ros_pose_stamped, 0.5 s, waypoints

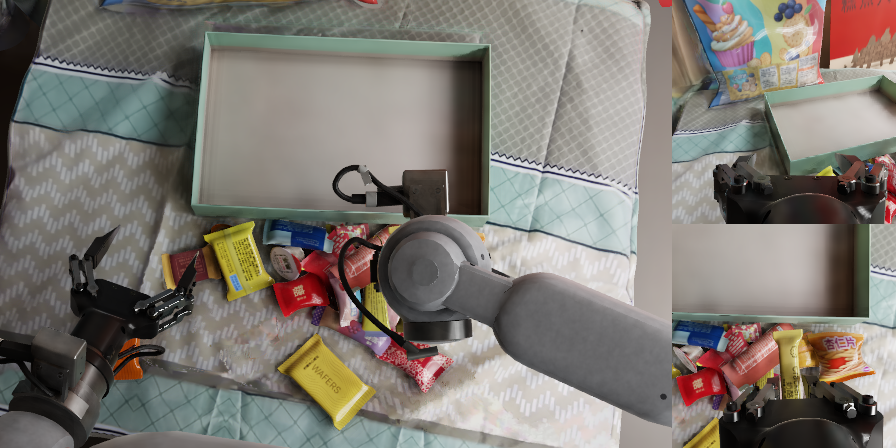R 328 -82 78, 17 3 -99, 18 -98 0, 24. L 306 190 156, 82 -16 -56, -19 -98 0, 88. Camera 120 -30 1170, 22 3 -97, 14 -99 0
right_pose: {position: {x: 0.3280, y: -0.0822, z: 0.0779}, orientation: {x: -0.992, y: -0.088, z: -0.086, w: 0.009}}
right_gripper: {position: 0.0237}
left_pose: {position: {x: 0.3055, y: 0.1899, z: 0.1558}, orientation: {x: 0.878, y: -0.082, z: 0.469, w: 0.045}}
left_gripper: {position: 0.0878}

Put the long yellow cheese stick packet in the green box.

right_pose: {position: {x: 0.4160, y: -0.0922, z: 0.0860}, orientation: {x: -0.987, y: -0.132, z: -0.095, w: 0.011}}
right_gripper: {position: 0.0212}
left_pose: {position: {x: 0.3167, y: 0.1315, z: 0.1372}, orientation: {x: 0.912, y: -0.167, z: 0.366, w: 0.082}}
left_gripper: {position: 0.0782}
